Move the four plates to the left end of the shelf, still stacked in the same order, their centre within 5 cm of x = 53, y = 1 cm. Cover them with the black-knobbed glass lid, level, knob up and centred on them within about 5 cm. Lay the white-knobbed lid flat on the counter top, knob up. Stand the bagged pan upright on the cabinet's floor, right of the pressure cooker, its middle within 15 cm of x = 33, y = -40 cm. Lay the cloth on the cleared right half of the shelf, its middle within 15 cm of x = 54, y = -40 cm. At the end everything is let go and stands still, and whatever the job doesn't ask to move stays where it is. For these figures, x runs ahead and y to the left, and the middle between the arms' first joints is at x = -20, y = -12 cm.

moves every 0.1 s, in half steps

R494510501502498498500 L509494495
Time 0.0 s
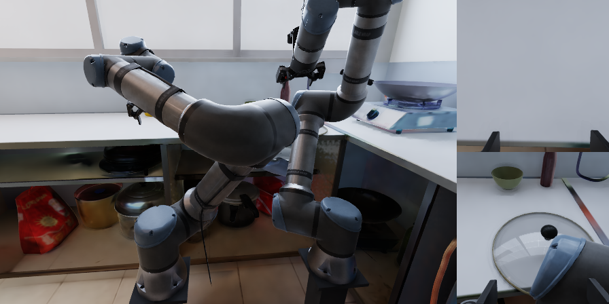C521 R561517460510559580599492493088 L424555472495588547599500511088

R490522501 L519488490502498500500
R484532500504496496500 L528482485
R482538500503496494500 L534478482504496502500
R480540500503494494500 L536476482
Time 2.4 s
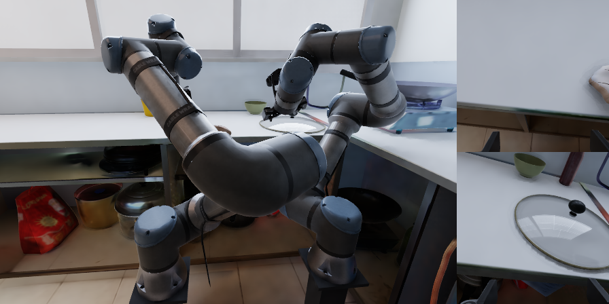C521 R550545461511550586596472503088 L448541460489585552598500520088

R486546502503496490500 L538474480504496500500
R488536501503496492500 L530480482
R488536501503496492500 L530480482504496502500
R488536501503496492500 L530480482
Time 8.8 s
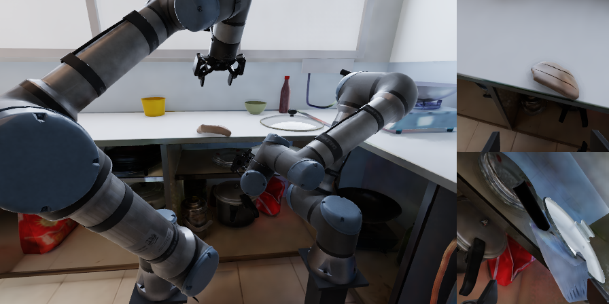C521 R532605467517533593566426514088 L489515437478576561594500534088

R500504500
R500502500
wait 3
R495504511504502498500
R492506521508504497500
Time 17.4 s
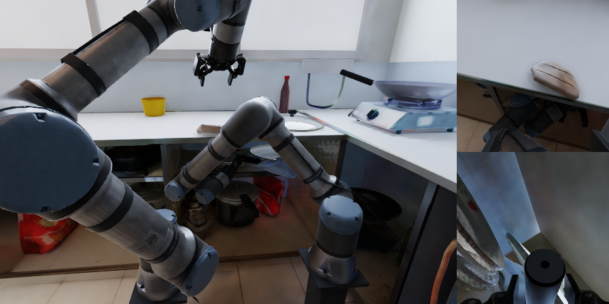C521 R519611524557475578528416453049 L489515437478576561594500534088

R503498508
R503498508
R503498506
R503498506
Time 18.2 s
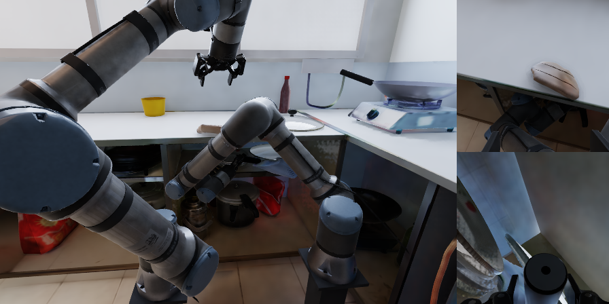C521 R520611526557475578528416453049 L489515437478576561594500534088

R500500502500498500460
hold
R500500500500498500465
R500500500500500500465
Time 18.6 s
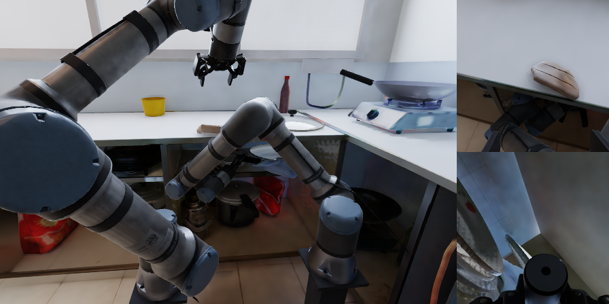C521 R520610526557475578528416453035 L489515437478576561594500534088

R500500500500500500465
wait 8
R507500491500494500490
R514500480500486500490
R521500471500480500490
R524500467500476500490
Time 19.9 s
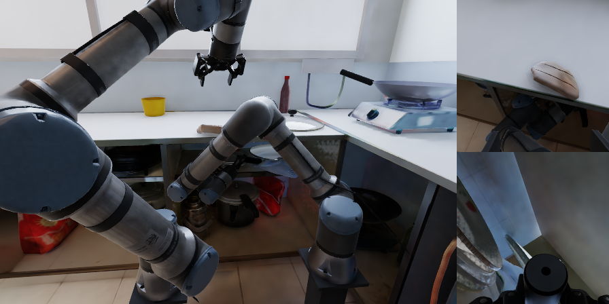C521 R521611524555475580529416454035 L489515437478576561594500534088

R521500471500478500490
R523500471500478500490
R525500471500478500490
R529500469500476500490
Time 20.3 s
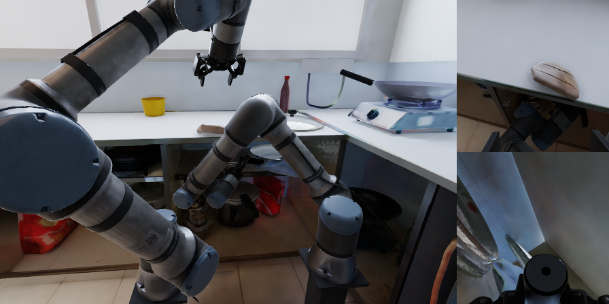C521 R524611520546475585534416457035 L489515437478576561594500534088

R531500468500474500490
R527500473500478500490
R529500473500478500490
R531500472500478500490
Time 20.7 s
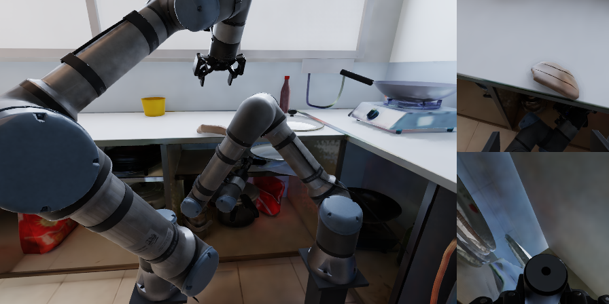C521 R527611517537475589538417460035 L489515437478576561594500534088

R533498472500476500490
R535498470498474500490
R531500474498478500490
R531500474498478500490
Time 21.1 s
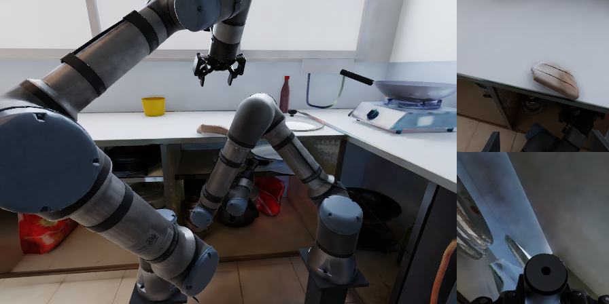C521 R531610514529475592542417464035 L489515437478576561594500534088

R533500476498478500490
R535502476500476500490
R537502474500476500490
R533500476500478500490
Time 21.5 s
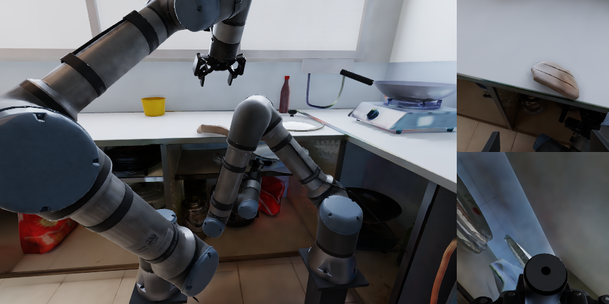C521 R536610510519475595546417468035 L489515437478576561594500534088

R536500478500478500490
R536500480500478500490
R534500480500478498490
R532500482500480498490
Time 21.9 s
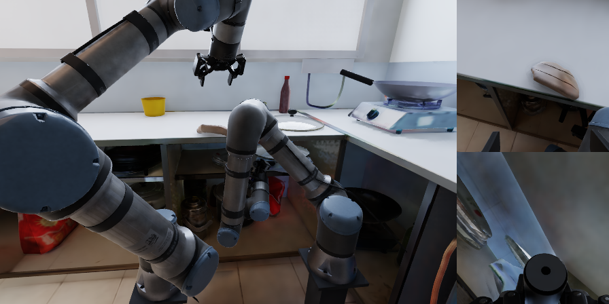C521 R540610508511475596548417472035 L489515437478576561594500534088

R530500482498480498490
R528500485498482498490
R523500487498486498490
R521500490500488500490
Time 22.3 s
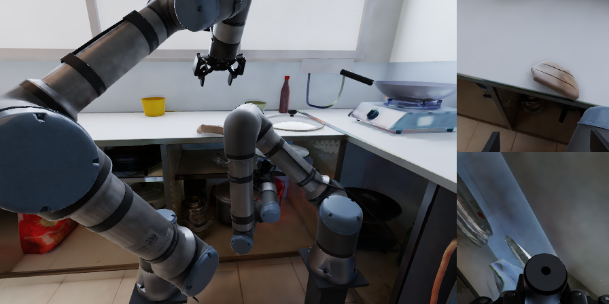C521 R543610506504475597550417477035 L489515437478576561594500534088

R519500490500488500490
R519500492500490500490
R517500492500490500490
R517500494500492500490
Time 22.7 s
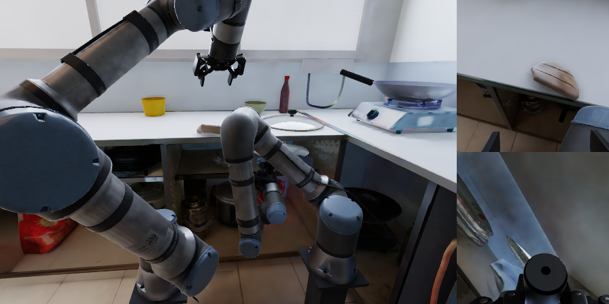C521 R545610505500475597551417478035 L489515437478576561594500534088

R515500494500492500490
R515500494500492500490
R513500494500494500490
R513500494500494500490
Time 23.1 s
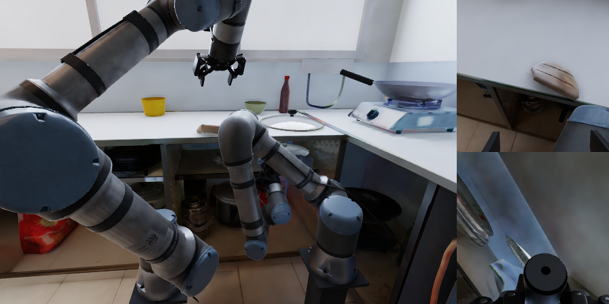C521 R547610504496475597552417480035 L489515437478576561594500534088

R512500497
R512500497500494498490
R512500497
R510500497
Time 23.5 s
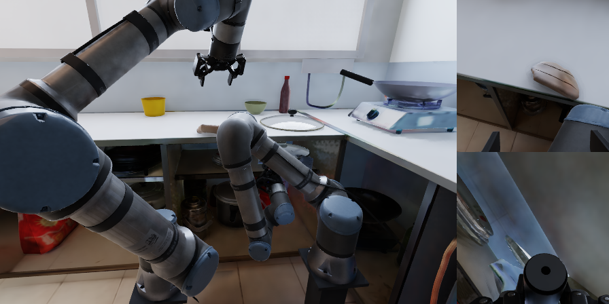C521 R548610504494475597552417481035 L489515437478576561594500534088

R510500497500496500490
R510500497
R510500497500496500490
R510500497
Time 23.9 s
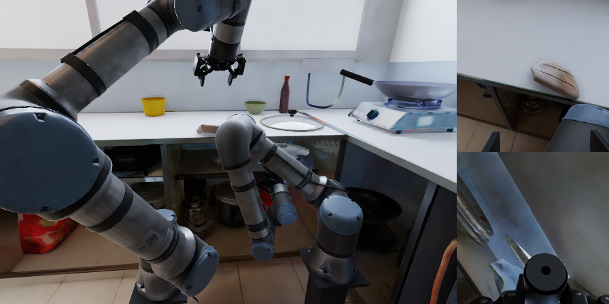C521 R549610503493475596552417482035 L489515437478576561594500534088

R510500497500496500490
R510500497
R510500497498496500490
R508500497
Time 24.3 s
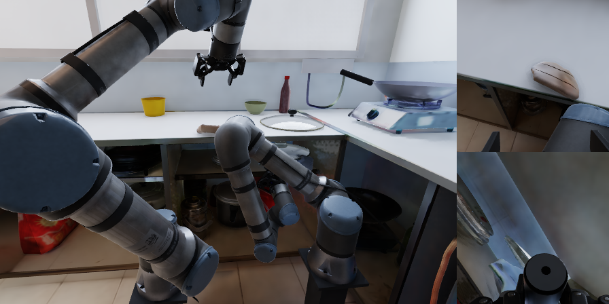C521 R550610503491475596553417483035 L489515437478576561594500534088

R506500499
hold
hold
hold
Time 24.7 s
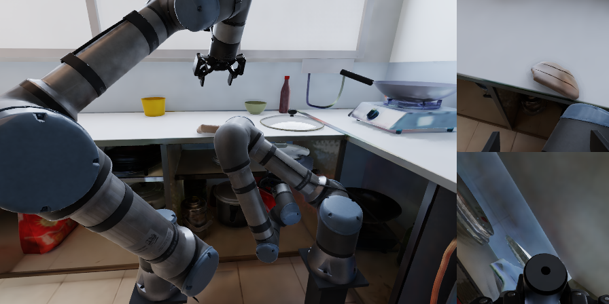C521 R551610503490475596553417484035 L489515437478576561594500534088

hold
hold
hold
hold
hold
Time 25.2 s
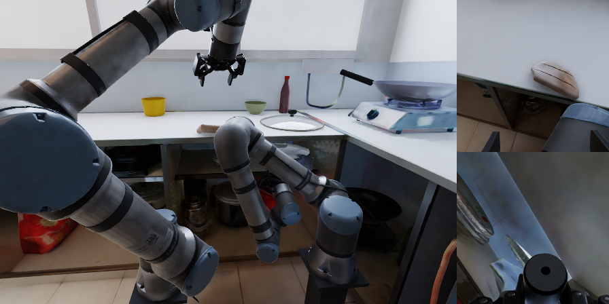C521 R551610503490475596553417484035 L489515437478576561594500534088

R500500500502500500517
R500500500502500500517
R500500500502500500517
R500500500500500500517
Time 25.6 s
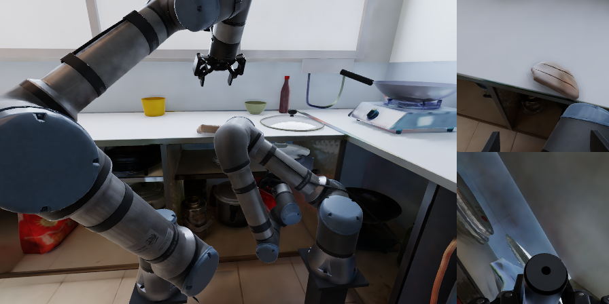C521 R551610503490475596552416484046 L489515437478576561594500534088

R498498498500500500513
hold
hold
hold
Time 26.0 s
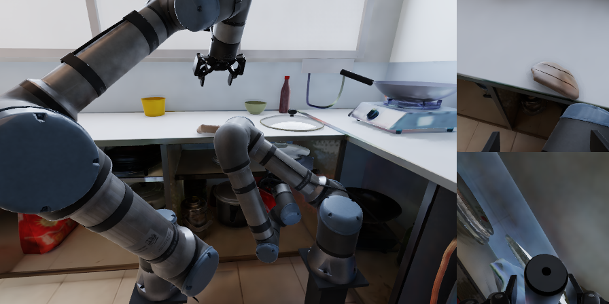C521 R551610503490475596552416484052 L489515437478576561594500534088

hold
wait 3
R493498495
R484494488500504500500
R476490481498508500500
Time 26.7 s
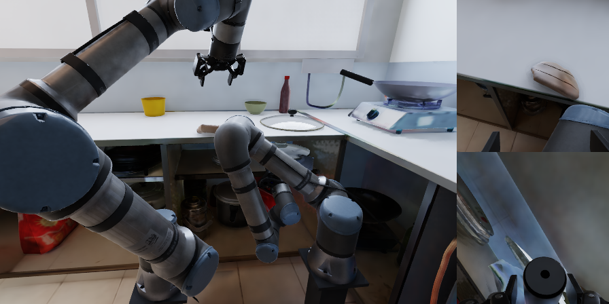C521 R550610502491475596552416483052 L489515437478576561594500534088

R469488475498510500500
R465488472498510500500
R463488472498510500500
R462488470498510500500
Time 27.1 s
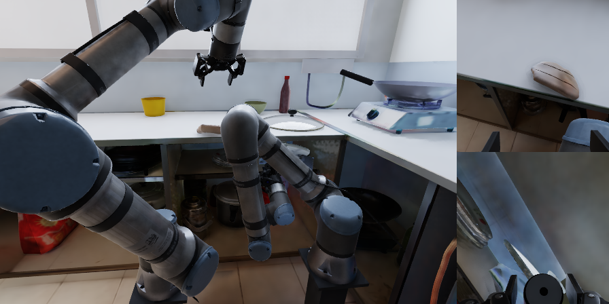C521 R546608499495475597551416481052 L489515437478576561594500534088

R471492477498508500500
R470492481498514498500
R466490484499522494500
R466490486499526492500
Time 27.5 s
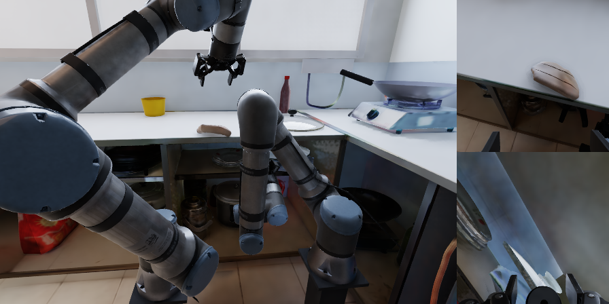C521 R543607496500476597550416479052 L489515437478576561594500534088

R472494499500534486500
R479498512502542480500
R487500526501548476500
R494502537501554472500
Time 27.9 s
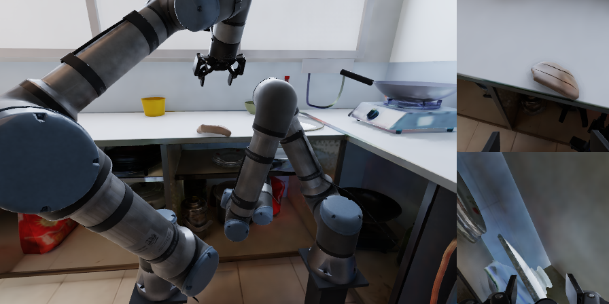C521 R540606497514475596539413471052 L489515437478576561594500534088

R499504542499556470500
R501506546497558470500
R502506536495544476500
R504508536494542479500
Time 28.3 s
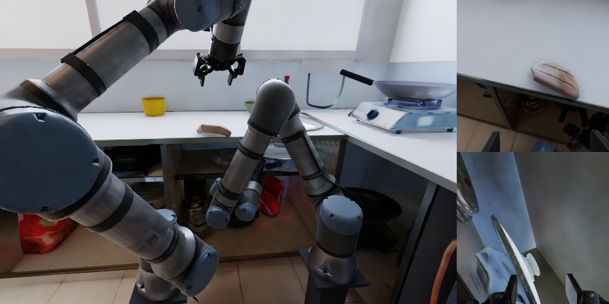C521 R540607502530473591523409465052 L489515437478576561594500534088

R504508536492540479500
R504508532492536483500
R504508532490536483495
R504508532488534485495
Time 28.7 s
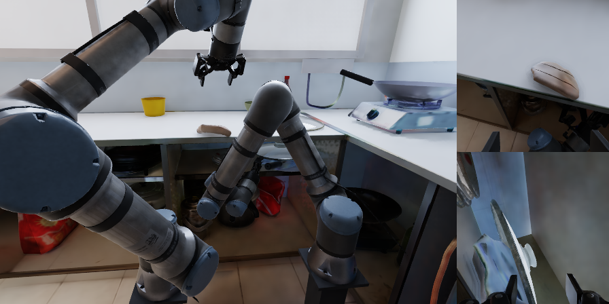C521 R540608506543473586509406466052 L489515437478576561594500534088

R503508530488532485495
R505508528488528487490
R505508526489526489500
R505508524489524489500
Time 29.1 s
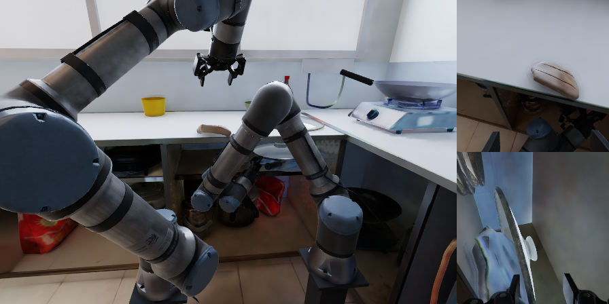C521 R540608509551474582501405470047 L489515437478576561594500534088

R504508522489522491500
R504506520489520493500
R502506520491518493500
R502506518491516493500
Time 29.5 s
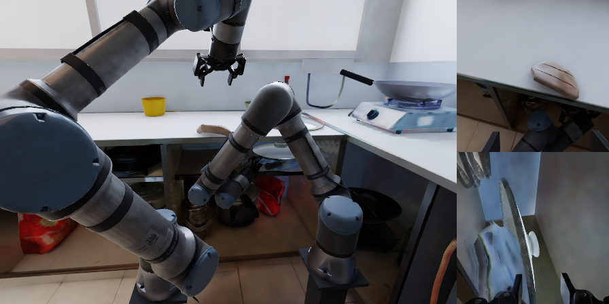C521 R541609511557476579495403474042 L489515437478576561594500534088

R502506514493514495500
R504504514493512495500
R503504512496512496500
R503504512496510496500
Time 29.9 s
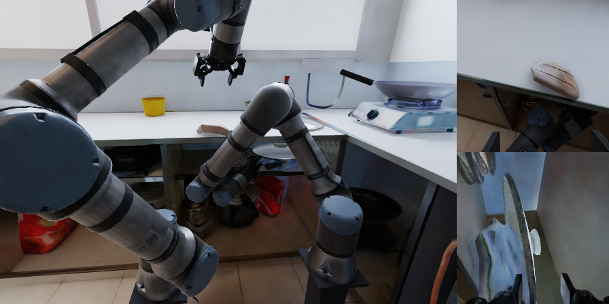C521 R541609513561477576491403478042 L489515437478576561594500534088

R503504510496510496500
R501504510496510496500
R501504508496510496500
R501504508496508496500
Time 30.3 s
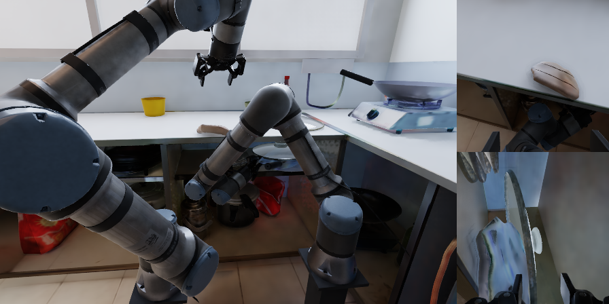C521 R541610514563478574489403480042 L489515437478576561594500534088

R501504508496508496500
R503504508496508496500
R503504508496508496500
R503504508496508498500
